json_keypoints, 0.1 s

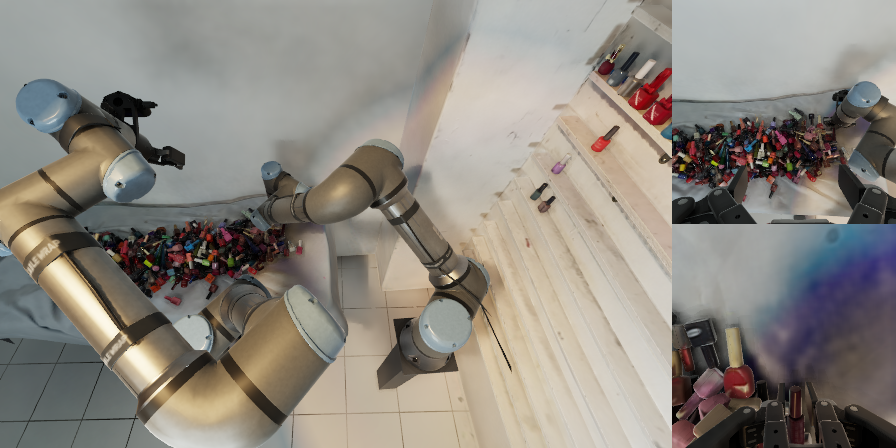R 561 154 95, -3 1 -100, -13 -99 0, 23. L 370 366 628, 49 2 -87, -2 -100 -3, 87. Camera -188 -29 1145, 57 -4 -82, -6 -100 0
{"right": {"points": [564.4, 153.5, 215.1, 563.9, 175.5, 95.2, 558.4, 133.1, 95.1]}, "left": {"points": [310.8, 364.0, 732.8, 369.0, 312.7, 626.7, 371.2, 419.9, 630.3]}}

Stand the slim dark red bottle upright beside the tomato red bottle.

{"right": {"points": [564.5, 153.5, 207.3, 564.1, 175.5, 87.4, 558.6, 132.9, 87.3]}, "left": {"points": [310.8, 364.0, 732.8, 369.0, 312.7, 626.7, 371.2, 420.0, 630.3]}}
